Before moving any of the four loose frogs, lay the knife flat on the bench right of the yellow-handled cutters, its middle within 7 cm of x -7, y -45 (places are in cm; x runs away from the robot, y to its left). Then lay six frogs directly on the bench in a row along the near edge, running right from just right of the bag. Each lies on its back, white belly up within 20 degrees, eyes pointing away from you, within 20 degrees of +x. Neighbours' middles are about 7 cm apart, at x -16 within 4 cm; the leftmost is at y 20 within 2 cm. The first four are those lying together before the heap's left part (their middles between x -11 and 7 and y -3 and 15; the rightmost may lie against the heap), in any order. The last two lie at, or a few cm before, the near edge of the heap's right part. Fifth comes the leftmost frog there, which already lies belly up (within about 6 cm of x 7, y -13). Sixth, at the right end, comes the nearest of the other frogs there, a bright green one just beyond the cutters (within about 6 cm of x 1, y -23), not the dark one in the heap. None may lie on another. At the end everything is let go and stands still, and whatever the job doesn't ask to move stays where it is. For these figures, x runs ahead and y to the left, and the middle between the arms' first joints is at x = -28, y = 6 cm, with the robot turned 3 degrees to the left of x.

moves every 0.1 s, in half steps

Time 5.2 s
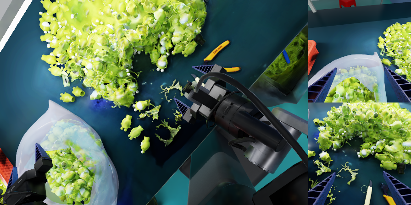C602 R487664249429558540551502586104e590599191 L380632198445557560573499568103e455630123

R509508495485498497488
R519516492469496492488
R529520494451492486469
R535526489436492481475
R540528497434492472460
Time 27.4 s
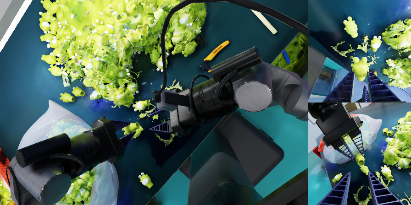C602 R464650221413534465483547587040e584611220 L451658215540590516460501591025e413604139

R492504497 L507488505511514491490
R496500498
hold
hold
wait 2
R484508493
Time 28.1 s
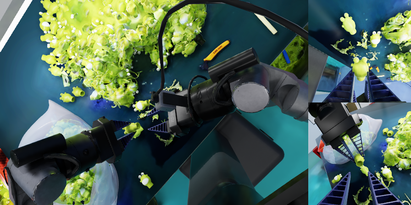C602 R463651221413534465483547587040e582612220 L451658216543589517463500593025e413604139

R468516488
R463518487
R466516487
R470514489
R475512490
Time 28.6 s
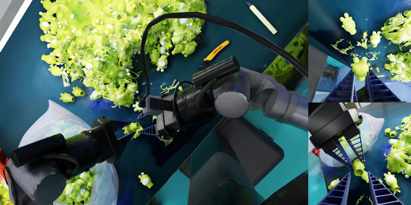C602 R454655218413534465483547587040e576617220 L451658216543589517463500593025e413604139

R488506495498500501468
R496502498498500501468
R500502500499500498481
R500502500499500498494
R500502500500500500494
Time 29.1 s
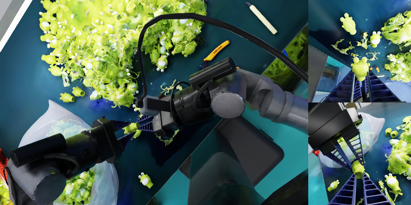C602 R453655217413533465483547587015e575618220 L451658216543589517463500593025e413604139

R500500500500500500494
R500502500497502500490 L500498500500500500531
R500502500495502497490 L500498500500500500531
R502502499478508490490 L500500500500500503522
R502500499463514484490 L500500500498500504505
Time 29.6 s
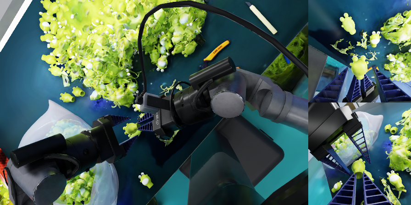C602 R454655217413534465489558581015e574618220 L451657216542589518462499593055e413604139

R500498503437526475490 L502502499497500505500
R500498503416532467490 L500502497497500505500
R498500504409534465490 L500502497497502508500
R498500504408536463490 L499502498497500508500
R500502503408536460490 L500500500495500510500
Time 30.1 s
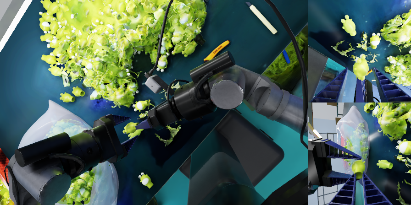C602 R454655217413534464531594513015e572620218 L451658216537592515462500593055e412603141

R498500501409536462490 L499502498496500511500
R498500501408536463490 L500500500496502511500
R501500502408536463490 L500502497495500512500
R504504502407536462490 L500500500496500511500
R501502502407538462490 L502500499495500510500e492482515
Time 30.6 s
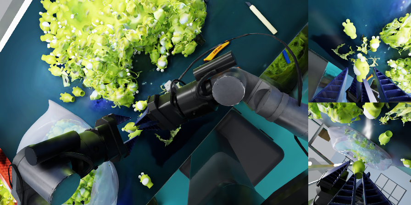C602 R453655217413534464549550429015e572620215 L451658216529595512462500593055e412601144

R501502502408538463490 L499502498497500508500e489478515
R502502499408536463490 L496502498498500510500
R502502499411534463490 L496502498497500508500
R500500500413534464490 L500500500497502505500
R500498500435526474490 L499502498498500504500
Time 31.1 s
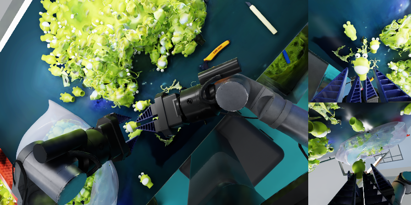C602 R453655217413534464524465409015e573620211 L451658216524597509463500593055e411598147

R500498497457518484490 L497502500
R502500499479508491490 Le494488505
Le493488504
L496500498
hold
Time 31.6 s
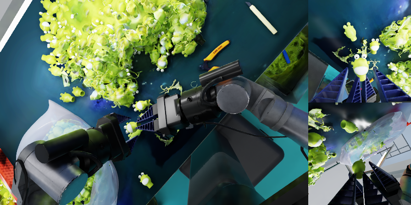C602 R454655217413534464516452414015e573619210 L451658216523597509463500593055e411597148

hold
hold
hold
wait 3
L500502500498500501489
L497504500498500501489
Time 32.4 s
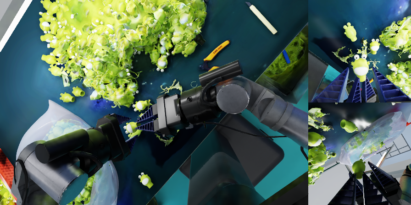C602 R454655217413534464516452414015e573619210 L451658216522597509462500593049e410597148

L498502501500500500465
L498502501500500500470
L500502500500500500482
L500502500500500500491
L500500500500500500491
L500500500500500500491
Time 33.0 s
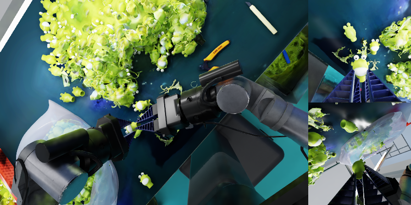C602 R454655217413534464517452414015e574619210 L451658216522597509462500593026e410597148

R500498500498500501527
R501498502498500501527
R525492510500500500519
R548484519
R562478523522494507500 L509510474502522506490
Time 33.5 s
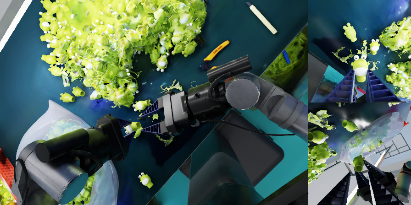C602 R459653220413534464519455413040e577617211 L451659215522597509465499594026e410597147

R562476523544484518500 L520520446505544512490e489494481
R547482518566474528500 L536536406504572517490e488496471
R530490514583468532500 L543542387505594522490
R525492510587468534500 L551546372503604519490
R525490510588466535500 L550546371499604517490
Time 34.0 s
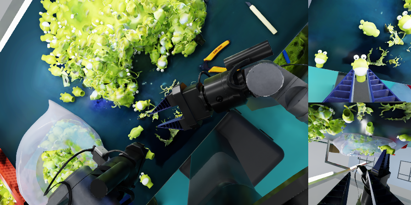C602 R469649223413534465545528415040e582613212 L460668190509600502539495592026e409597142

R525488508587466536500 L545560390496582514490
R523488509587466536500 L542574411497562508490
R523488509588466535500 L530568446497530503490
R525488508588466535500 L519556473497508500490
R525490508585466535500 L508542493
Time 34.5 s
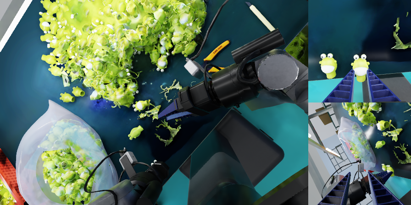C602 R475646226413534465542589483040e583612212 L467684176503600498570499572025e412603140

R525490508584468533500 L505530493
R519492507563476525500 L500516497500500500523
R514494504544482518500 L500508497500500500523
R507496502521492509500 L502504499499500498516
hold
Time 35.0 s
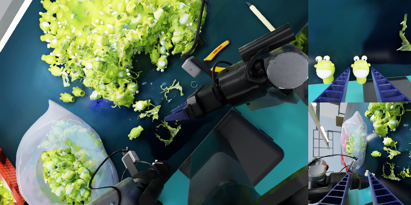C602 R478645227413534465525593529040e585611211 L467687175504600498570499572047e413604139

hold
hold
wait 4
L498474501
L495446504
L481432524501476502500
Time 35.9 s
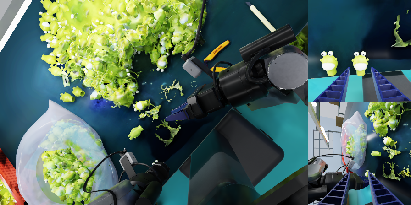C602 R478644227413534465525593528040e585611210 L467680176504600497567499574047e412602140

L470430542500452503500
L458460562501426504500
L452490573503406503500
L449504573500398503500
L450506574498396501500
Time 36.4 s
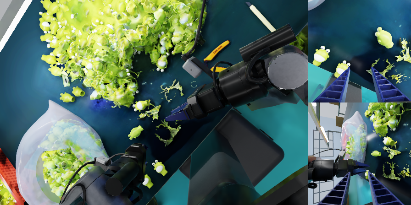C602 R478644227413534465525593528040e585611210 L456673192503600500496500600047e412602141

L453506574500400500500
L449506570500402500500
L462504554500424500500
L473504536500448500500
L487502516500476500500e498496507
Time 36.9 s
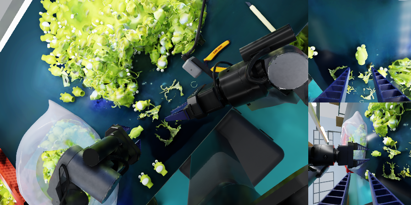C602 R478644227413534465525593528040e585611210 L447674207502600502435500576047e416605144

L495502504500494500500e494492502
hold
L499502496
L497502497
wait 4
L499520498
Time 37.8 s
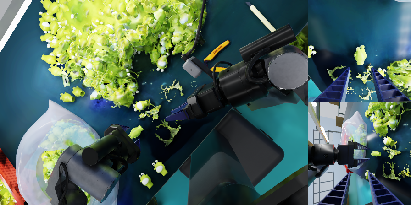C602 R478644227413534465525593528040e585611210 L446675207502600503434499575047e415605144

L497542497
L498552494
L500550497
L502538499
L504528499
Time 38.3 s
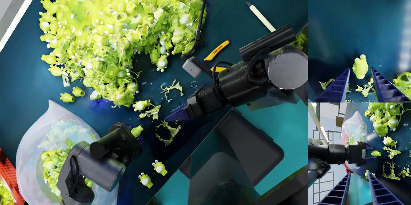C602 R478644227413534465525593528040e585611210 L446686206502600503434499575047e417608143

L503512500499502498469
L503502500499502498469
L501498502500500500480
L501498502500500500492
L501498502500500500492
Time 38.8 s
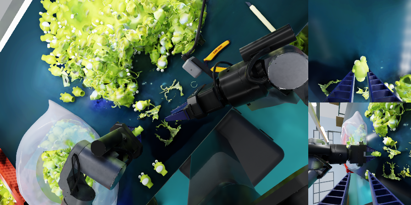C602 R478644227413534465525593528040e584611210 L446687206502600502434500575025e417608143

L501498502500500500492
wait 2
R490506495 L498474504
R479510491 L495448504
R462514483 L499416517508510488490
R449518480 L505400525513518478490
R446518477 L511404538524530464490
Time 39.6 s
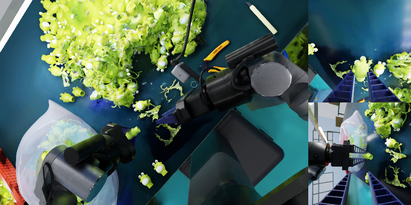C602 R470648224413534465525593529040e581614211 L448669210516598507443504582025e413603142

R449518478 L524418543532542449490
R462514483 L511444535527530458490
R471510488 L505462525521516472490
R486508496 L503482510511508485490
R496504498 L495498504
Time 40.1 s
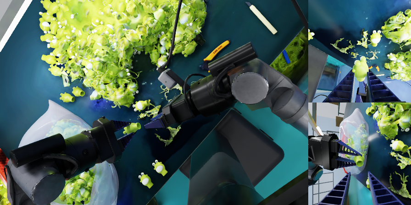C602 R463650221413534465525593528040e576618211 L452658216544588518463500593025e410601138

hold
hold
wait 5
R477510491
R453522482
R451518479
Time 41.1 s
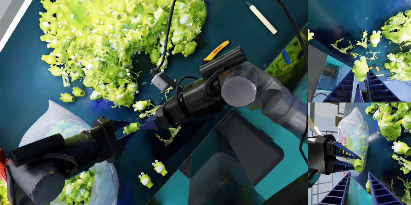C602 R458653219413534465525593529040e572620211 L451658216544588518463500593025e410601138

R459516483
R478508493500500503468
R493502498498500501468e502498511
R500502500500500500481e506496513
R500500500500500500494
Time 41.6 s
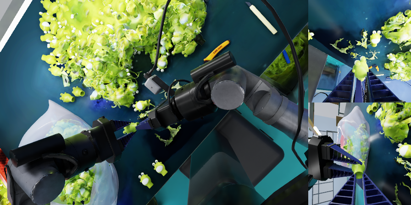C602 R454655217412533465524593528015e570621213 L451658216544588518463500593025e410601138

R500500500500500500494
R500500500500500500494
R500500500497500497490 L502500499500500500532
R500500500495502497490 L502500499500500500532
R500500500477508491490 L500500500498500504522
